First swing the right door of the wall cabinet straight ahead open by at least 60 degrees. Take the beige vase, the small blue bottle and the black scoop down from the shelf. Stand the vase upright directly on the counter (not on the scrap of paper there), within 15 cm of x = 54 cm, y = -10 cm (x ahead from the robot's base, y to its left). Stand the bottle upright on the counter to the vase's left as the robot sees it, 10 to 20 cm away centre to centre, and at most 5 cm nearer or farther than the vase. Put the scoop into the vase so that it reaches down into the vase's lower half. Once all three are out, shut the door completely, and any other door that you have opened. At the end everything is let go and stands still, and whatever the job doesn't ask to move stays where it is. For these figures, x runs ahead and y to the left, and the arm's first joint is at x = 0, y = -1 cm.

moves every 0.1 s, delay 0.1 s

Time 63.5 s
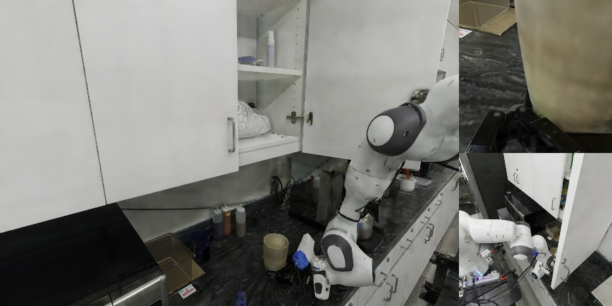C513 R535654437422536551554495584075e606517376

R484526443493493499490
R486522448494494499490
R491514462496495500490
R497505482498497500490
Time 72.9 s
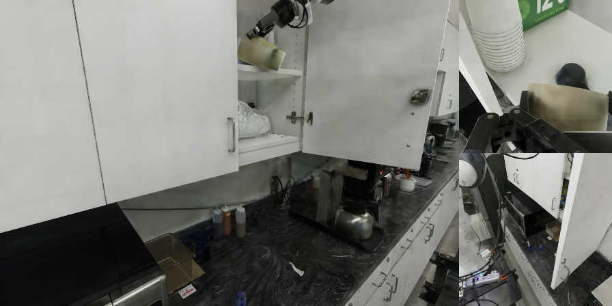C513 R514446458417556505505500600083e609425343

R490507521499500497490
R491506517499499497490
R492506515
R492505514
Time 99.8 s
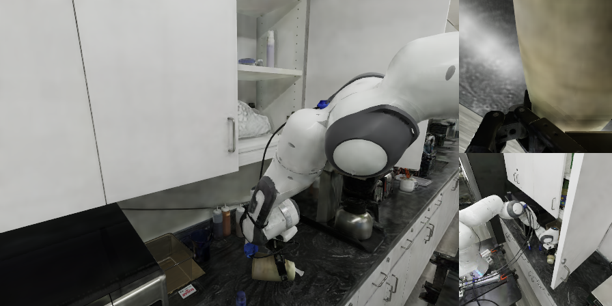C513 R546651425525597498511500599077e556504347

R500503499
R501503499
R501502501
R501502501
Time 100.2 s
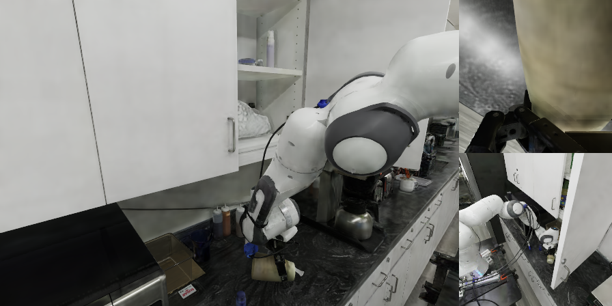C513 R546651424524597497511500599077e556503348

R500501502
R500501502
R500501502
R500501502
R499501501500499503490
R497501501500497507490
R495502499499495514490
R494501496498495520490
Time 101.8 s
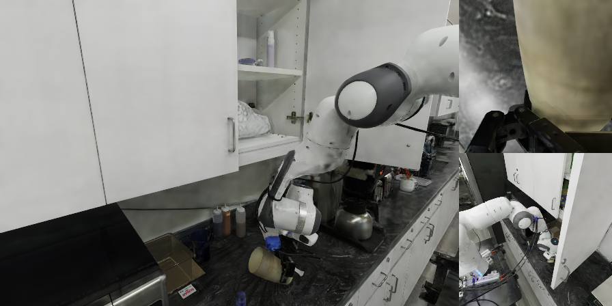C513 R541653424476597497492501600077e579495369

R490493493498497526490
R490496493498500526490
R490499494499504525490
R489502493499507525490
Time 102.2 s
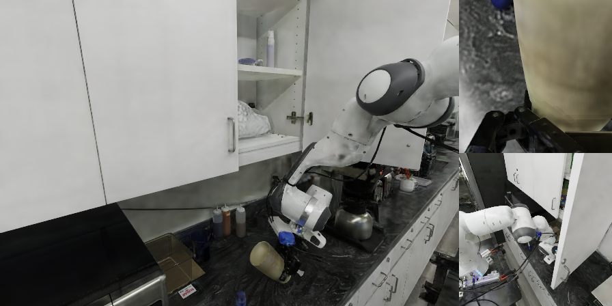C513 R539650424453588494487499599077e598496377

R488504493498509525490
R487504493498511525490
R487504494498512525490
R485503495497512526490e541540494
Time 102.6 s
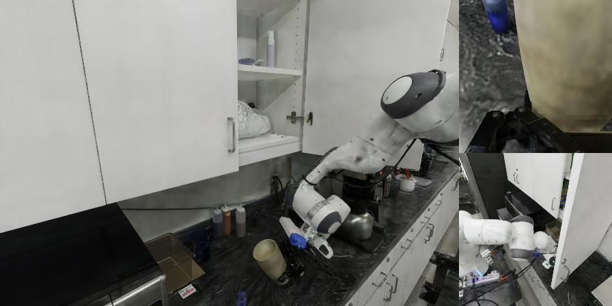C513 R537649423434575498493496600077e617504380

R484503496497512527490e533539492
R484502498497513527490
R483502500498513526490
R483502501498513526490
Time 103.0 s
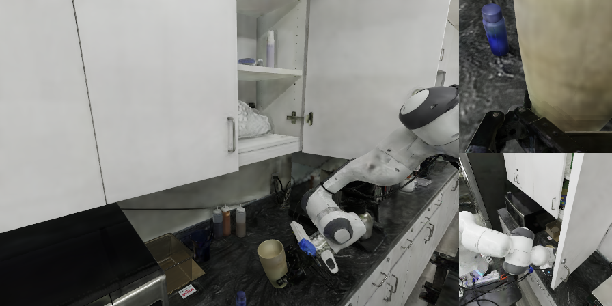C513 R535649421419558504502497600077e628513378

R486511502498511521490e499536489
R489517503498509515490e485529491
R490522503498506509490
R489518502498503505490
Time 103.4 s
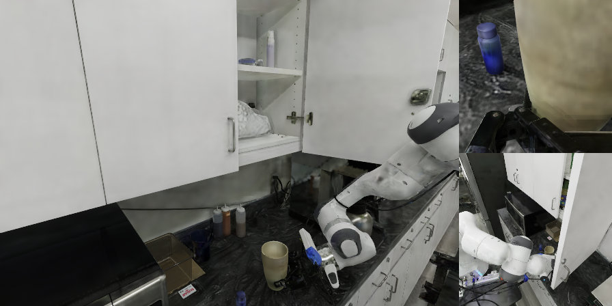C513 R534651421410542511511498599077e632521375

R489515502498502503490
R490514501498502503490e471508498
R493514500498502503490e472508498
R494514499498502502490
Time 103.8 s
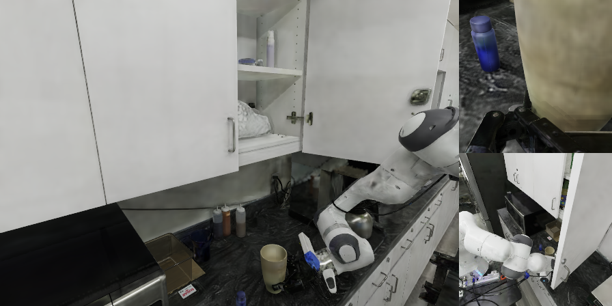C513 R533655422410541512512499599077e627524375

R495512499
R495511500499501502490
R495511499499501503490e477508496
R496510499498502503490
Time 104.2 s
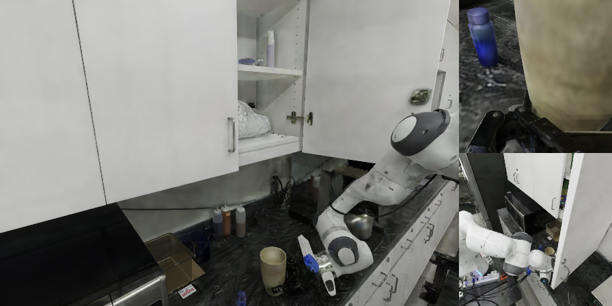C513 R532657422410541512512499599077e622524375

R496509498
R497509497
R498509496
R499509496
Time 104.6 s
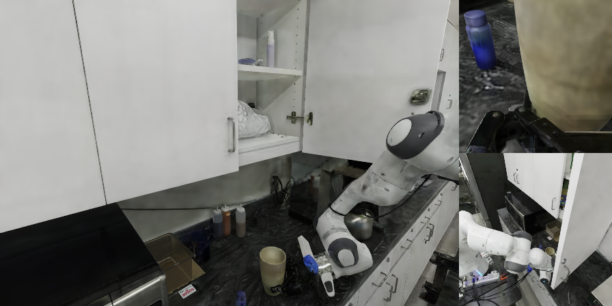C513 R532657422409539512513499599077e620525375

R499509496
R499509496
R499509496
R500509495
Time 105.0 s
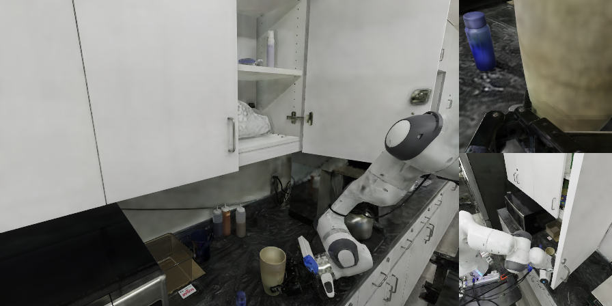C513 R531657422408538513514499599077e619525375

R501509495
R501509495
R501509495
R501509495
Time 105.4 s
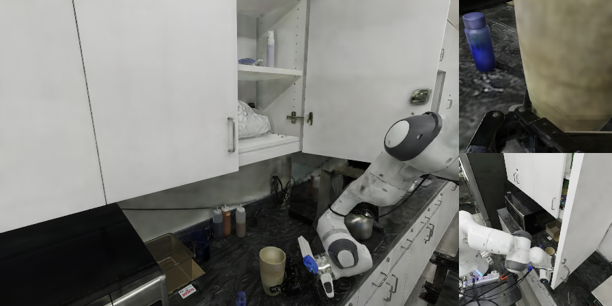C513 R531657422408538513514499599077e618525375

R501505498
R500501500
hold
Re493496501
R500501500499500499514e493496501
R501501500499500499512
R501501499499500498512
R501500500499500499505
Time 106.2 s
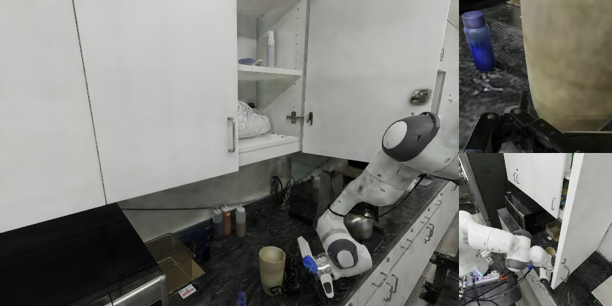C513 R531658422409539513514499599086e617525375

R501497501
R501497502
R501497502
R501497501
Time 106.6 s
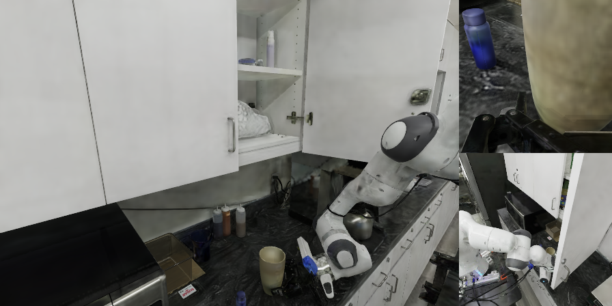C513 R531658422409539513514499599088e616525375

R501498500
R501499498
R500499498
R511497496
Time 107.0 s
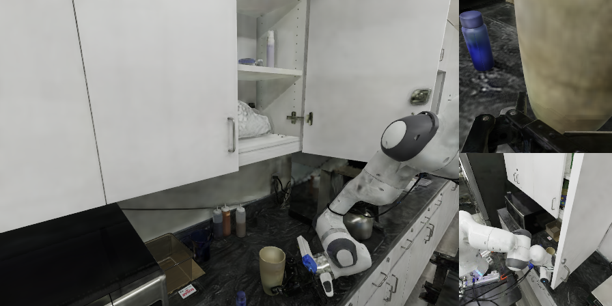C513 R531658423409539513514500599088e616524375

R521495495500500498500
R530489495499500493500
R535482495499500488500
R534474494499499484500e499436517
